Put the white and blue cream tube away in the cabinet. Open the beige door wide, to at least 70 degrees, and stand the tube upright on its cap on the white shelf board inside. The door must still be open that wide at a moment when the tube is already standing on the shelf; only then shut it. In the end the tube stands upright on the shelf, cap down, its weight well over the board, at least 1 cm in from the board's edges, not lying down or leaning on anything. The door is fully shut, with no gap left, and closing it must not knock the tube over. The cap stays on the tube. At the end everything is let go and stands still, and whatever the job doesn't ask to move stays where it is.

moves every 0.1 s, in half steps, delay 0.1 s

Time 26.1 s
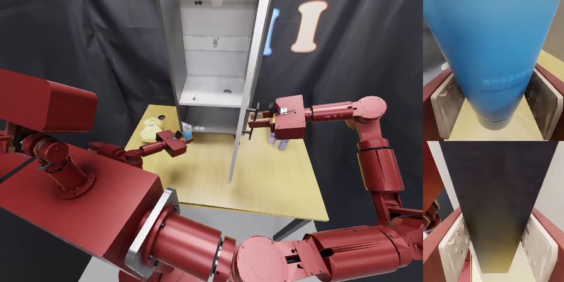C550 R526591351411537525527500596030e598598271 L469657396568535564569500427038e359659377 E500546

L506386564499486498490
L515392571500488500490e545414543
L522398579502488499490e539406543
L539424590502490499490
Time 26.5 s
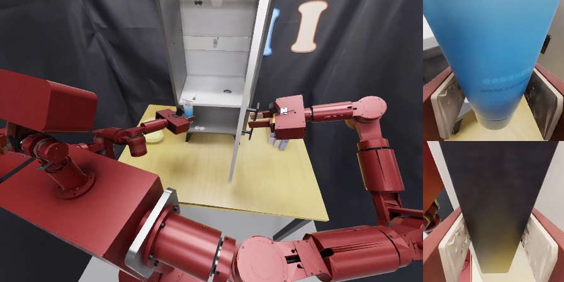C550 R526591351411537525527500596030e598598271 L471635411562535570575500434038e369644385 E500546

L557448599500492500490
L568480599
L575502594e529446504
L565512579e528450501
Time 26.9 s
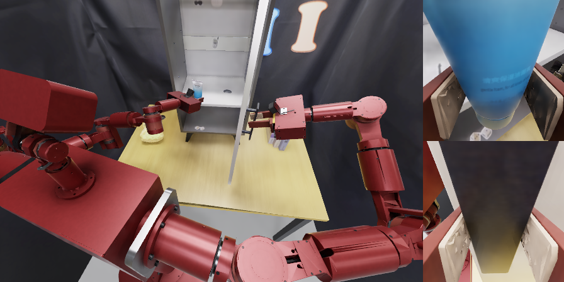C550 R526591351411537525527500596030e598598271 L483627432558535573579499438038e376630388 E500546

L554508568
L544506552
L536506540
L527504527
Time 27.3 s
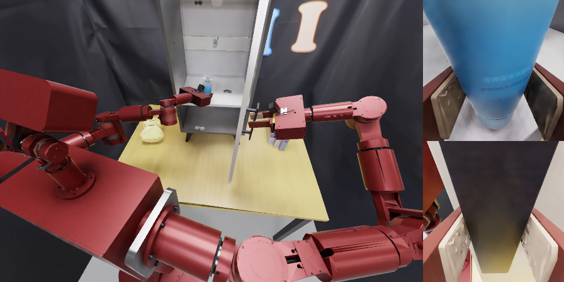C550 R526591351411537525527500596030e598598271 L494630446558535573579499439038e382623387 E500546

L518504519e511472500
L510502509e502478506
L501496504
hold
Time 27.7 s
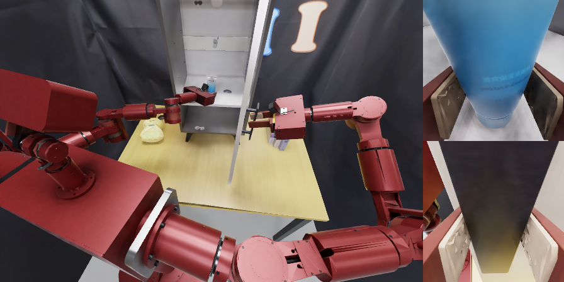C550 R526591351411537525527500596030e598598271 L498631448559535573578499438038e385619385 E500546

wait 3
L502502499
L502504499
L500504500
hold
L502504499e495486508
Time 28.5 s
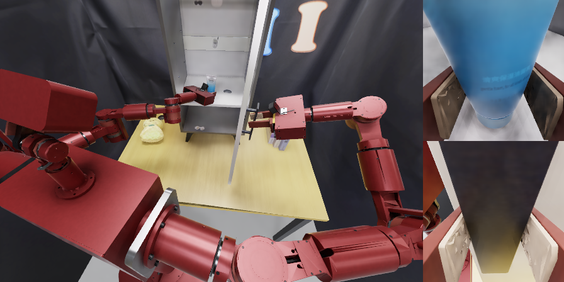C550 R526591351411537525527500596030e598598271 L498630449558535573578499438038e385619386 E500546

L502506499e495482508
L500506500
hold
L500502500
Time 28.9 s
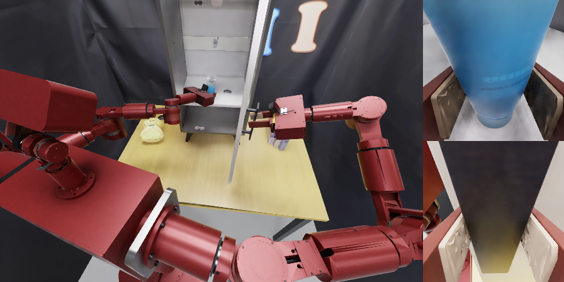C550 R526591351411537525527500596030e598598271 L497632449558535573578499438038e385617387 E500546

L500504500
L501506502
L502504499e496484506
L502504499e496482508
L500500500
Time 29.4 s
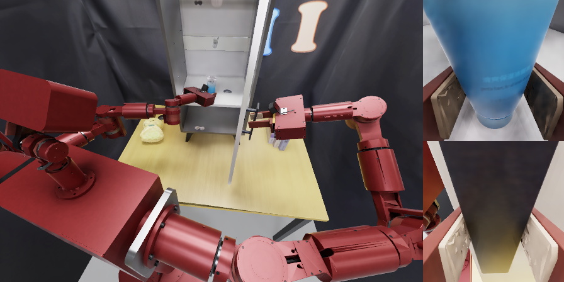C550 R526591351411537525527500596030e598598271 L498632449558534574578499438038e384616387 E500546

L500500500
hold
hold
L500500500500500500537
L500500500500500500537
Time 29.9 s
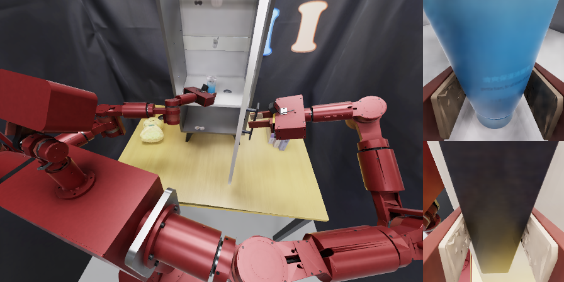C550 R526591351411537525527500596030e598598271 L498632449559534573578499438048e384615387 E500546

L500502500500500500516
hold
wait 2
L491498488
L483498476
